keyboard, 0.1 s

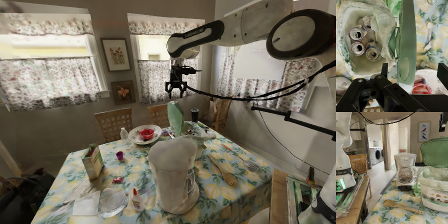R 37 188 731, -7 100 -5, -94 -9 -33, 73. Camera 662, -2 36 93, 100 7 0

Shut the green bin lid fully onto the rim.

> x1
